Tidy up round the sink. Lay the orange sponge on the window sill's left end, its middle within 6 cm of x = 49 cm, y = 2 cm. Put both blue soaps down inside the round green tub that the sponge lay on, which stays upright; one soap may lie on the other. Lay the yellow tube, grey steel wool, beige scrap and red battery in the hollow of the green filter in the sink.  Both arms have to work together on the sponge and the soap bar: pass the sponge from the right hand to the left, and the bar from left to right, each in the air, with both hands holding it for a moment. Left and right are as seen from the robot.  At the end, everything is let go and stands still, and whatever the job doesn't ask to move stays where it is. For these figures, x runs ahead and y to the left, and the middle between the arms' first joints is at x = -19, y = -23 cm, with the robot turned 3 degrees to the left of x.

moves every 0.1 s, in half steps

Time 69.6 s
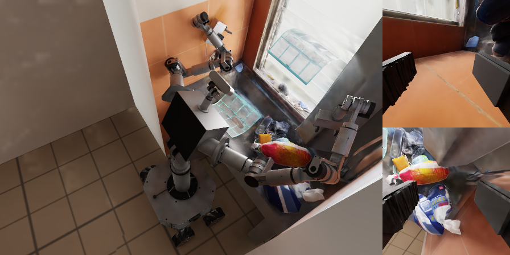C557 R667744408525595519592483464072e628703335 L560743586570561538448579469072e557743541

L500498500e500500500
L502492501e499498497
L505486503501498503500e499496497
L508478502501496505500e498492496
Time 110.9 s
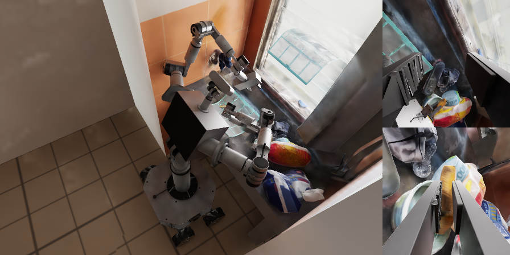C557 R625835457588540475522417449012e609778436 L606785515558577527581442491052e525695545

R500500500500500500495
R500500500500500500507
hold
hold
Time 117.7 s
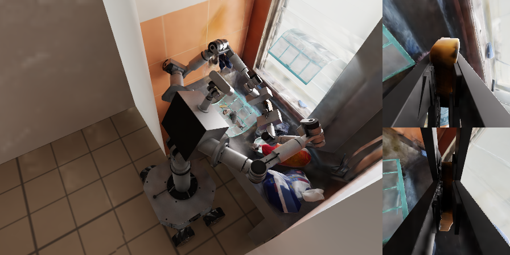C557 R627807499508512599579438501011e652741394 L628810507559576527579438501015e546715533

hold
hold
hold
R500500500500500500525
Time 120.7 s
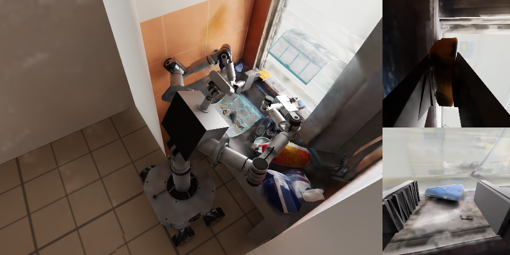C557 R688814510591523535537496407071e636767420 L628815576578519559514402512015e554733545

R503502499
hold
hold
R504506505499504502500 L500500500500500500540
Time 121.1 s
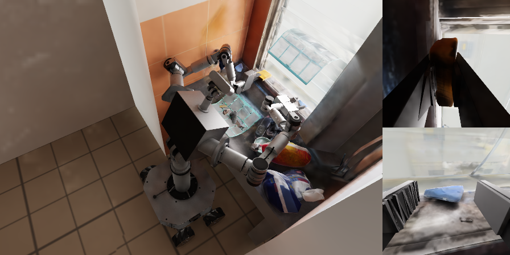C557 R689814510591523534536496407071e635767421 L628815576578519559514402512026e554733545

R507510509501506503500 L500500500500500500540
R507512511501506503500 L500500500500500500518
R508512510
R508510507500504500500
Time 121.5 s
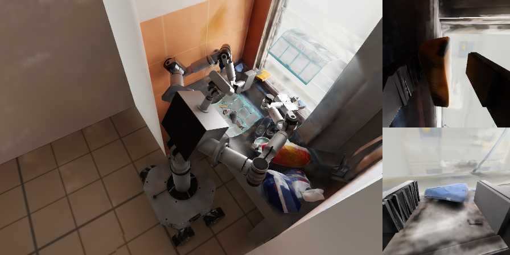C557 R690816512592525531533497406071e632769424 L628815576578519559514402512055e554733545

R509512505
R509512505
R510512503
R507506504
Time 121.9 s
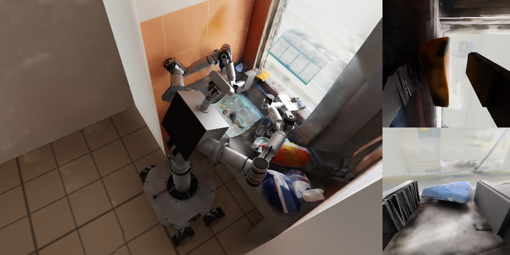C557 R692818513592524530532497405071e630771425 L628815576578519559514402512055e554733545

R505502503
R503500502
R503500502
R503500502
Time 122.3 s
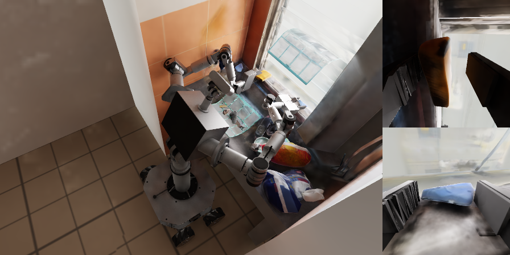C557 R693818514592525530532497405071e630771425 L628815576578519559514402512055e554733545

R504502500
R503502502500500500495
R502500501500500500495
R500500500499500502493
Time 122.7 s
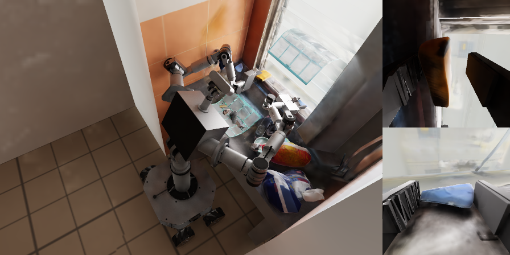C557 R694818514592524530532497405067e629772426 L628815576578519559514402512055e554733545

R500500500499500502495
R500500500500500500493
R499500502500500500506
hold
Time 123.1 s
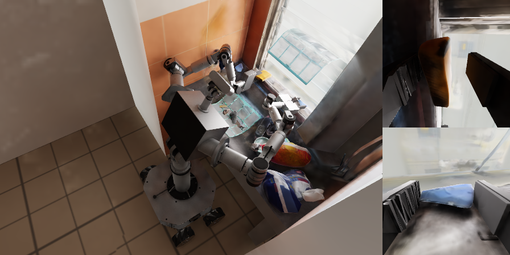C557 R694818514592525530532497405066e629771426 L628815576578519559514402512055e554733545

hold
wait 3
R495488497 L491500492
R491478495501498498500 L482500484
R472470481 L461500472499500502500
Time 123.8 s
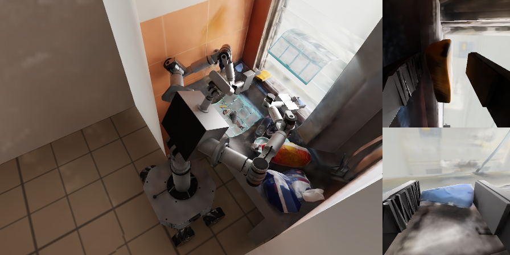C557 R691816513592525531533496406066e631770425 L625816574578519560515402512055e554732544

R453462469 L445498460500498504500
R426464456502506501500 L448498474498496515500
R410470441502512504500 L457496493496494526500
R406490439505524510500 L467486520493490538505
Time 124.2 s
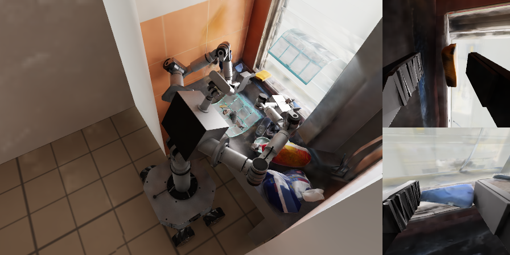C557 R676810501594526524525498403067e632765424 L614816571572532562530406514057e550724543

R411506435510540515500 L470484538492486549505
R415522439510548518500 L473478545493484550505
R423530442510552518500e423512550 L473480545493482550500
R427534442511554521500e422510544 L471482544492482549500
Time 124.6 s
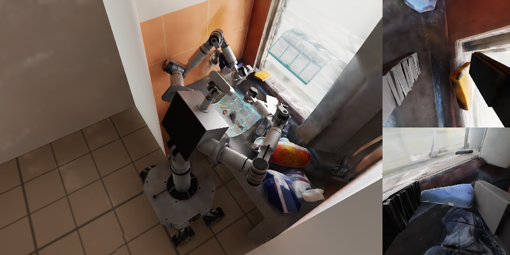C557 R659814488592538491488507401067e619767432 L608813579546559566562425523063e540711552

R426532444511556521500 L471484544491482550500
R427532442511556521500 L469486544491482553506
R426534441511556521500 L469488544490482555506e510522522
R427534442509556520500 L473502545491484546500e521534515
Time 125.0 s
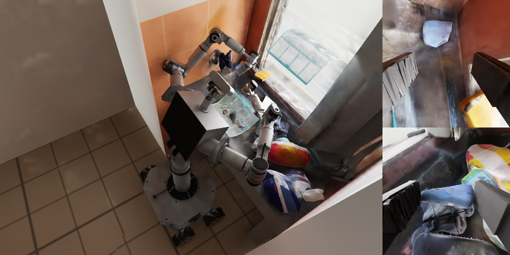C557 R647820477578551463452510413067e607768438 L602810587514574566582453534069e538712558

R427532442509554520500 L478516545494488536500
R426532441511556521500 L483542544497492524500
R427532442511556521500 L490558543498496511500
R435538442510552518500 L493548531
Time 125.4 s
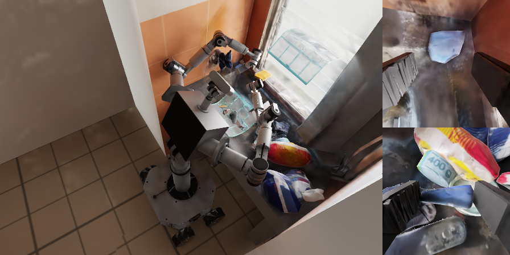C557 R629828463544566439416506445067e604769439 L598819597496576564586470541069e543722562

R443544443509548517500 L498532520
R469554446504532512500 L499516509
R490562450502518508500 L498506503
R500560461502508504500
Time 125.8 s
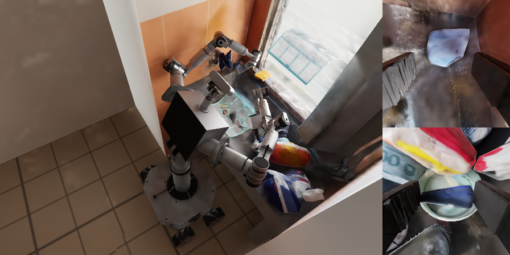C557 R623839452526571434407501464067e615779433 L598822599496577564587471540069e544724563

R505552473
R505538484
R502526492
R501512498
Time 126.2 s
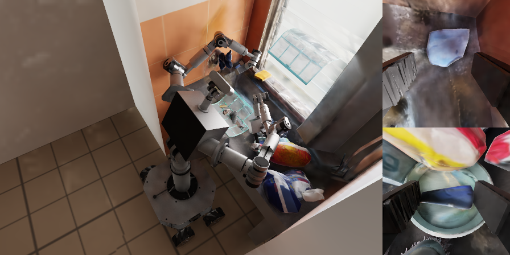C557 R623846449525571435407500464067e618785430 L598822599496577564587471540069e544724563

hold
hold
hold
R500500500500502500514 L500504504497510505500
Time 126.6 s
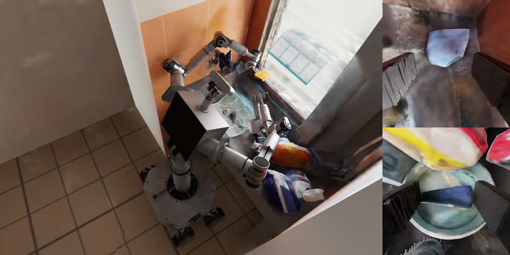C557 R623846449525571434406500465068e618785430 L598822599496577564587471539069e544724564

R501500498500502500506 L499510509492520509500
R500500500 L498514511491524511500
L498514511491524511500
L498512511493516508500
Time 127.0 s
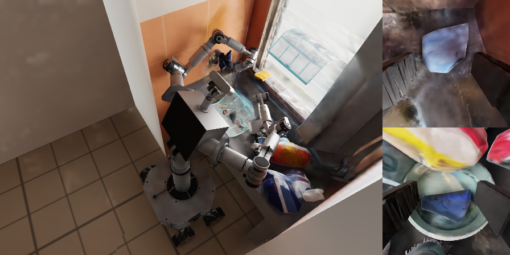C557 R624846449525571434406500465072e618785430 L598824602500580560594480526069e541724569

L498512511496508502500
Re494514499 L498514511
Re494516499 L497514512
L499512506
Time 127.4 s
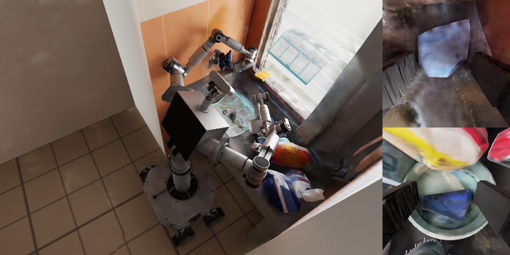C557 R623846449524571434406500465072e618786430 L598827603502581559595481524069e540725572

L499510502
L500506500
L500504500
L500504500500500500495
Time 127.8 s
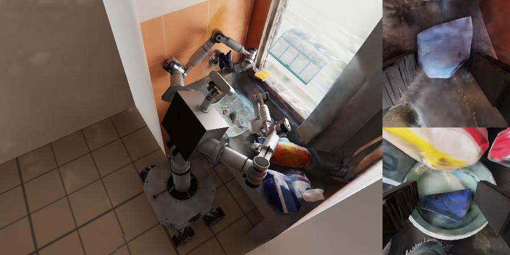C557 R624846449525571434406501465072e617786430 L598828603502581559595481523068e540725572

L500502500500500500495
L500500500500500500493
L500500500500500500493
L500500500500500500493
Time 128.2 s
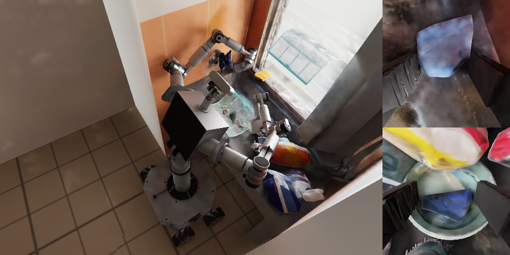C557 R624846449525571434406501465072e617787430 L598828603502581558595481523060e541725572

L500500500500500500493
L500502500500500500493
L500502500500500500495
L500500500500500500495
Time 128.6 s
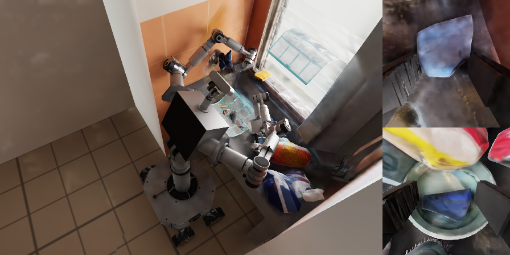C557 R624846449525571434406501465072e617787430 L598828603502581558595481523058e541725572

L500500500500500500506
hold
hold
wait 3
R499488506
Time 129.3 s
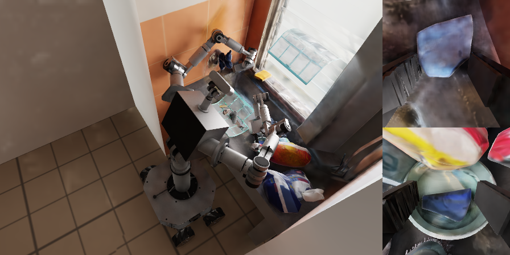C557 R624846449524571434406500465072e617786430 L598828603502581558595481523059e541725572

R496476511
R492454521500496500500
R491436527502494501500
R497434521501478505500 L499488495
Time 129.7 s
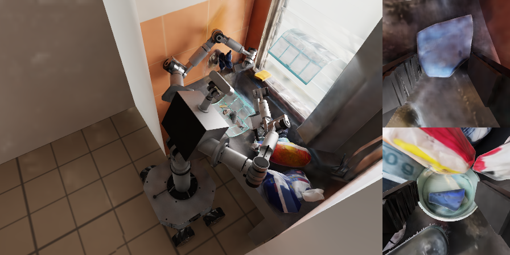C557 R622836453527572436408499460072e616780433 L598828603502581558595481523059e540725571

R504438509501462510500 L496476491
R509426505502446513500 L502460469505506496500
R511412504502432515500 L507450446510512492500
R512402503501424517495 L517440417514520488500
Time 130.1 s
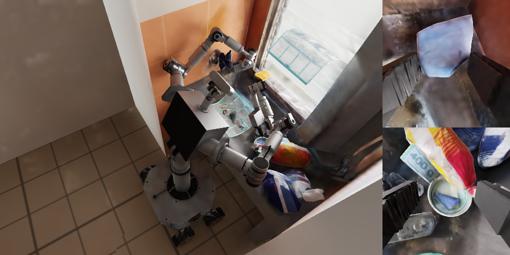C557 R623819454543576452435490425070e623773430 L598820595508578562596476518059e539718565

R514396504501420517495 L521436399519526484500
R513394506503418518493e557404464 L526438387527534479500
R511392504503418518494e557392452 L530442385532538475500
R512390503503420518494 L532452381536544471500e495466345
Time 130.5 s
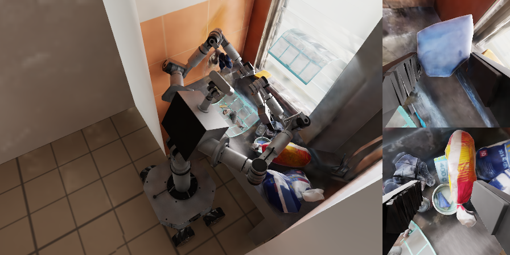C557 R625800455552582479485484402063e633757423 L602809575532564570592461494059e538708547

R512390503502420520500 L533458380540550468500e499490338
R511392502502420520495 L530462380542552469500
R510392503505420519500e545420413 L532466377542552469500
R508394502505422519500e539430412 L532468377543552467500
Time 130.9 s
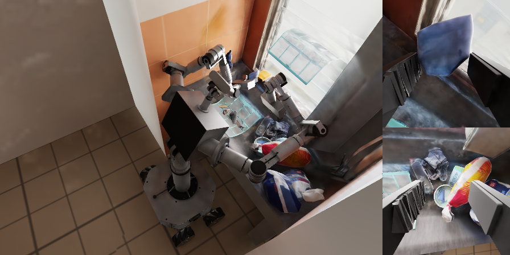C557 R627775456539591513554488417056e644740407 L611798547573524564565449444058e540713513

R510394499503426518500 L530470376543552467500e562590486
R505416508502438515495 L527480374539552470500e571602517
R500438516502448515495 L526482376537552469500
R488472535501464510500 L527480378538550467500
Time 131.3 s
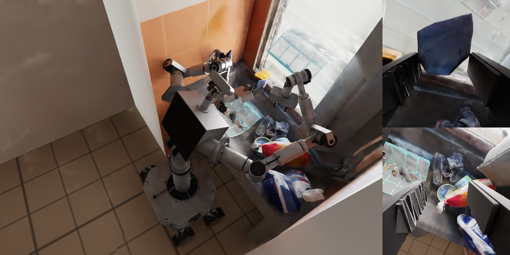C557 R627759459519594528586497449051e647734398 L618791520594487532524460411058e551732512

R482496550500478507500 L528480377540550468500e537586520
R484510542500488504500 L526478380540550468500e526570523
R490514529e494498510 L525474384538548467500
R493510515e496496502 L525472384538548467500
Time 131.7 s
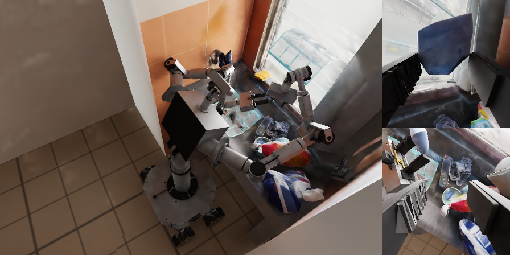C557 R624761467515594529590500456051e646734401 L624785494591460488482488402058e556745514

R498502503 L524472383538548467500e509526517
L520476405534540471500e508518519
L517480426526532476500
L512486449518522483500
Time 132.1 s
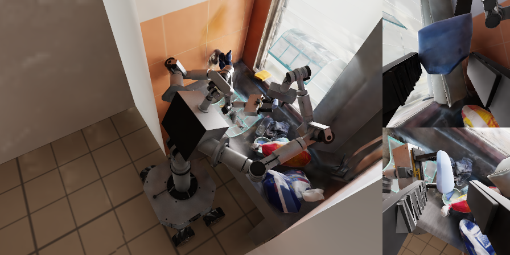C557 R624761467515594529590500456051e645734401 L628780475574451454456516412058e557749516

L506492466511512490500e505506526
L504496486505506496500e507502530
L502496501
hold
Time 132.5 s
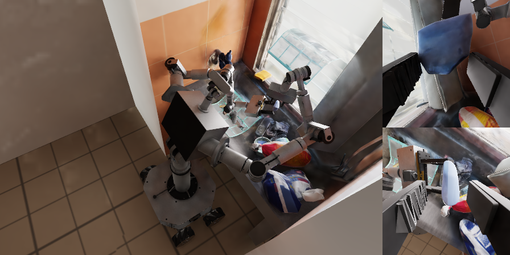C557 R624761467515594529590500456051e645734401 L628780471570450449453520414058e558749519

hold
R503510502
R506520506498502499500
R507530509497502498500
R508536510496502500500
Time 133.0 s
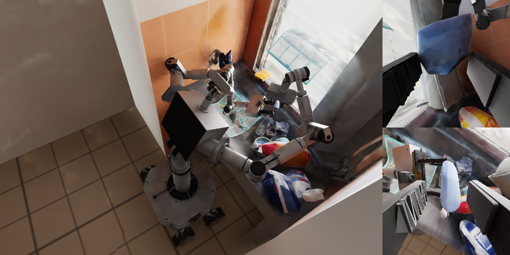C557 R625765468515595528589499455051e646736401 L628780471570450449453520414058e558749519

R508538510
R505536510
R505530508
R506526506
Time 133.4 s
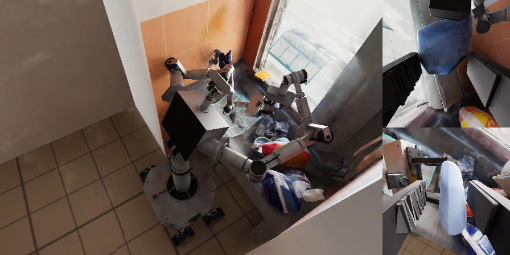C557 R626772470515595527589499455051e647739402 L628780471570450449453520414058e558749519

R503514502
R500504500
R500500500500500500495
R500500500500500500495
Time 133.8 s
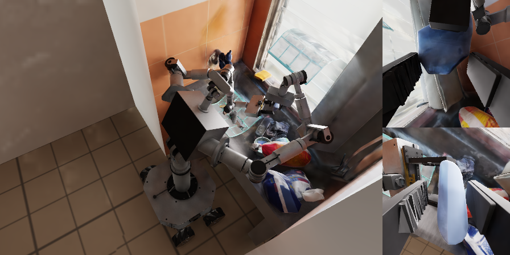C557 R626773470515595527589499454048e647740402 L628780471570450449453520414058e558749519

R500500500500500500493
R500500500500500500493
R500500500500500500493
R500500500500500500493
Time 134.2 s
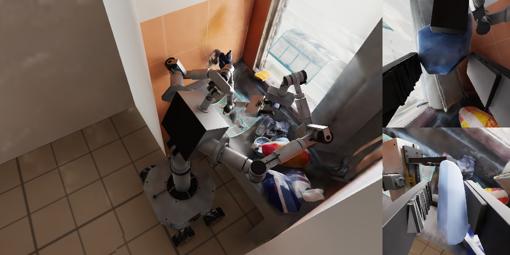C557 R626773470515595527589499454037e647740402 L628780471570450449453520414058e558749519

R500500500500500500493
R500500500500500500493
R500500500500500500493
R500500500500500500493
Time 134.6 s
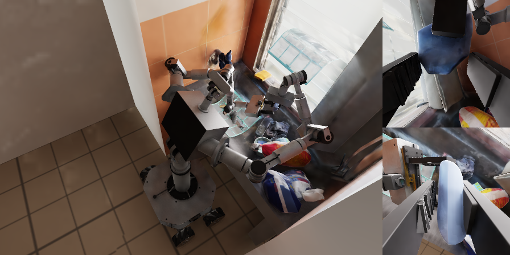C557 R626773470515595527589499454027e647740402 L628780471570450449453520414058e558749519

R500500500500500500493
R500500500500500500493
R500500500500500500493
R500500500500500500493
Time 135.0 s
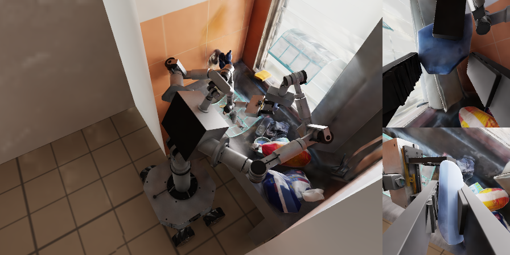C557 R626773470515595527589499454016e647740402 L628780471570450449453520414058e558749519

R500502500500500500493
R500500500500500500494
R500500500500500500494
R500500500500500500495
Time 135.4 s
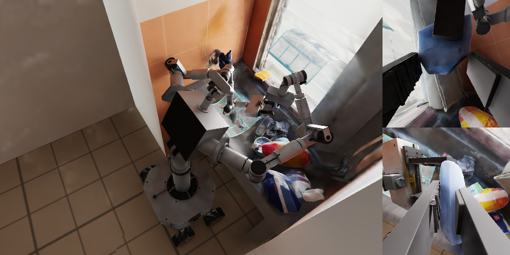C557 R626773470515595527589499454014e647740402 L628780471570450449453520414058e558749519

R500500500500500500495
R500500500500500500506
hold
hold
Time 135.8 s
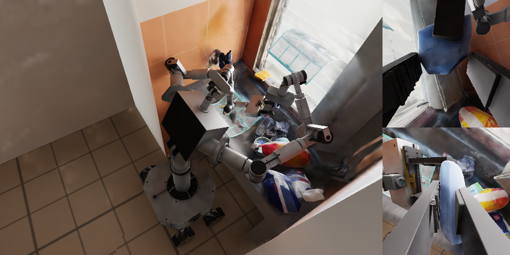C557 R626773470515595527589499454014e647740402 L628780471570450449453520414058e558749519

hold
L500500500500500500515
L500500500500500500515
L500500500500500500505
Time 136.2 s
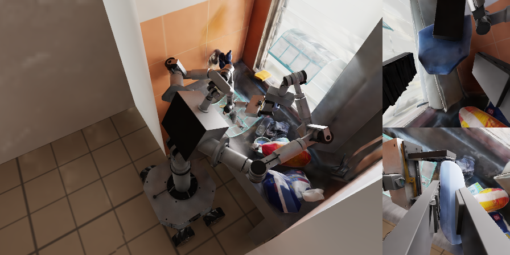C557 R626773470515595527589499454014e647740402 L628780471570450449453520414072e558749519

hold
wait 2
L491506507
L483512513
R501490491 L471524532501494503500e509514543
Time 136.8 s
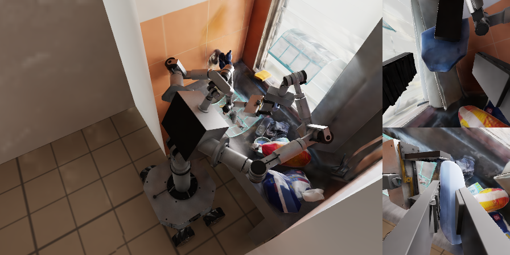C557 R626773470515595527589498454014e647740402 L626781474571450450453521414072e558750520

R501482482 L461532549498490503500e512520561
R500500481494502494500 L474522578491474507500
R498522480487504490500 L490516594491460511500
R491560480479506485500 L503504604489452514500e505504561
